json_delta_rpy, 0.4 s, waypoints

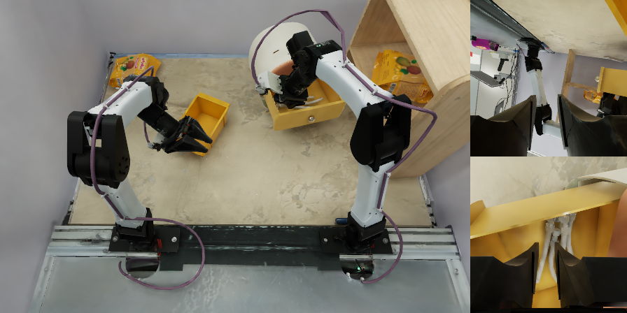R 409 -126 136, 14 36 -92, 98 10 19, 22. L 233 130 166, -31 -69 -65, 95 -26 -18, 33. Camera -168 31 879, 46 1 -89, 1 -100 -1

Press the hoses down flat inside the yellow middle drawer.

{"right": {"position": {"x": -13.8, "y": -3.4, "z": 83.3}, "rotation": {"roll": 6.0, "pitch": -9.4, "yaw": -5.2}}, "left": {"rotation": {"roll": -0.1, "pitch": 0.0, "yaw": 0.0}}}
